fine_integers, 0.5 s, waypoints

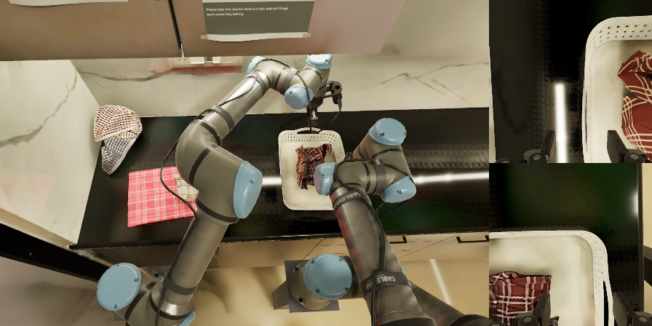R 288 -405 167, 0 0 -100, -100 7 0, 60. L 591 -343 132, 0 -13 -99, -100 3 0, 50. Camera -98 -40 1024, 49 -3 -87, -4 -100 1
28829,-40520,16681,-21440,22951,38,6028,59054,-34262,13225,21195,-21851,1485,5026

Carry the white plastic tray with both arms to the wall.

25030,-34016,13358,-21928,22465,33,5987,59066,-34256,13245,21201,-21819,1501,5009
